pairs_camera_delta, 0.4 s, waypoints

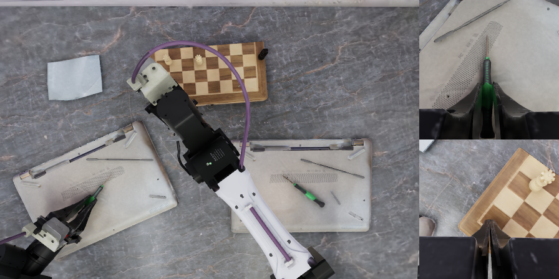R -105 -104 661, -54 -62 57, 74 -67 -2, 2. L -289 149 703, 57 -75 32, 80 60 -1, 12. Camera 739, 0 3 -100

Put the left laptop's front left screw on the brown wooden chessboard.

R: position x=+1 y=-6 z=+4 rotation rx=+0.7 ry=-0.6 rz=+1.5 grip=-2 | L: position x=-6 y=-5 z=+2 rotation rx=+1.0 ry=-1.6 rz=-2.5 grip=-12
